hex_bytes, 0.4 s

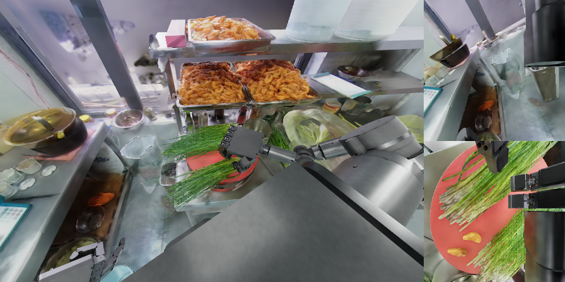R 97 572 397, 0 99 16, 36 15 -92, 31, tips -109 -51 142, -112 -81 140, -91 -100 143, -52 -80 41, -35 -101 41. L -520 716 38, -68 36 64, 69 3 72, 168, tips -105 4 160, -204 186 113, -181 211 113, -46 83 41, -28 103 40. Base. Head -32 48. Camera 776, 0 74 67, 100 0 0

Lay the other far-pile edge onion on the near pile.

AF96316B270192EA80C708058178127BA7B882A7C07BB81D800800800800800800800800800800800800000800800800800800800800800800800800800800800800800800800800800
